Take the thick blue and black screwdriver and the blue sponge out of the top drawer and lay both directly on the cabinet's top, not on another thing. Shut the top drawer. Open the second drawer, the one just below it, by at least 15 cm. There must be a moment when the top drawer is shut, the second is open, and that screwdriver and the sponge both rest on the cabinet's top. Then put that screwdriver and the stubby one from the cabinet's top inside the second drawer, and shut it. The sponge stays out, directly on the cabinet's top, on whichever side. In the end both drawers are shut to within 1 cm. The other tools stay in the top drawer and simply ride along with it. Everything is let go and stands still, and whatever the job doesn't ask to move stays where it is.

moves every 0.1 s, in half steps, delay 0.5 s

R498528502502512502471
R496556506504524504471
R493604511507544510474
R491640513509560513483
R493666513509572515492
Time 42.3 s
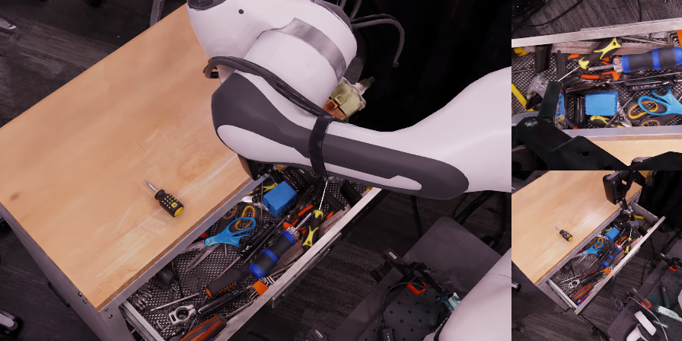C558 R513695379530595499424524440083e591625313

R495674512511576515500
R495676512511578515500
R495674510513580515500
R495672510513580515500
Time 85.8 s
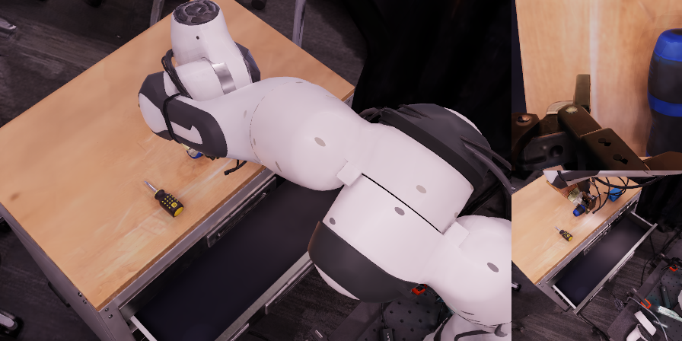C558 R475754426500600499429500571054e533642333

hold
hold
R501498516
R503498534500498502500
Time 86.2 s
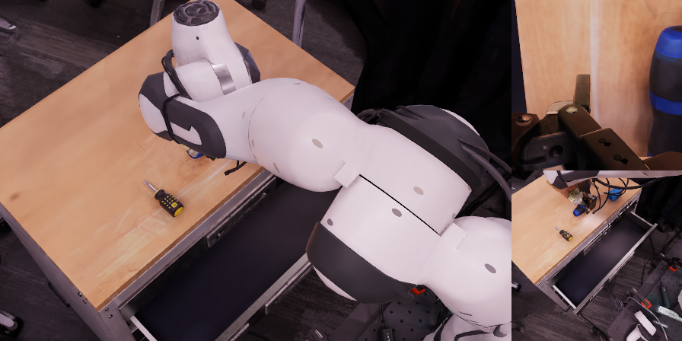C558 R475755426501600500429501571054e533642333

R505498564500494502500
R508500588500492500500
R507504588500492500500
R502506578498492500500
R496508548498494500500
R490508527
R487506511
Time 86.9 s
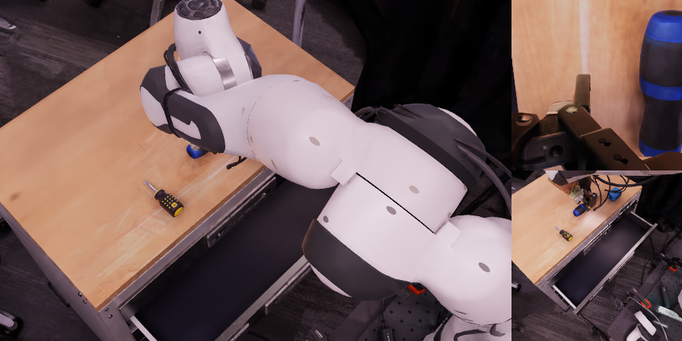C558 R476753432500600500429500570054e531644335

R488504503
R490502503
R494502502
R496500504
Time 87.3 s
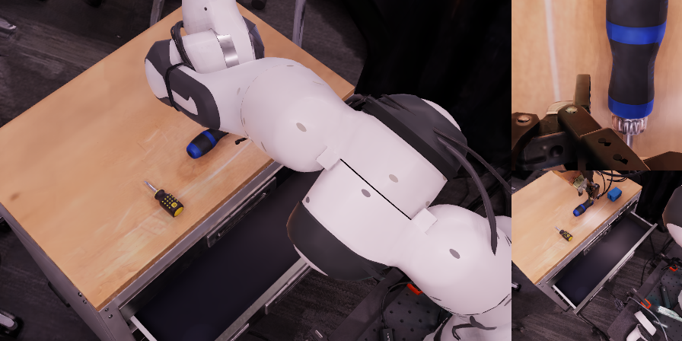C558 R478754442500600500428500569054e529647340

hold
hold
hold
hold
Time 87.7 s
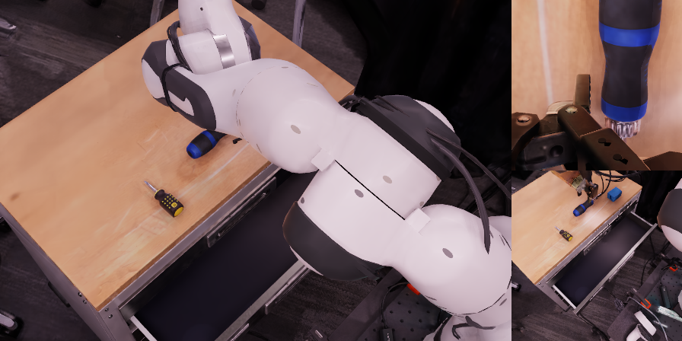C558 R477754442500600500427500568054e528648341

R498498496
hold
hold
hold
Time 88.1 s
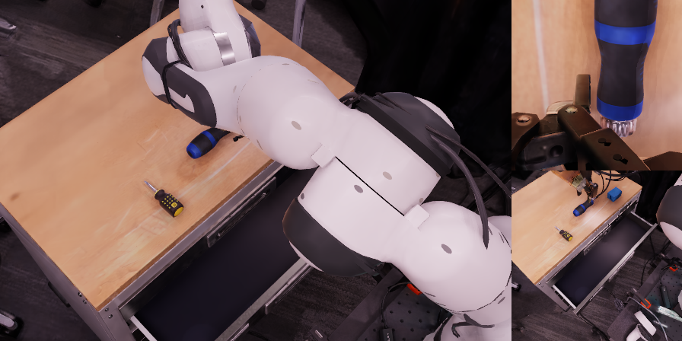C558 R477754443500600500427500568054e528648342

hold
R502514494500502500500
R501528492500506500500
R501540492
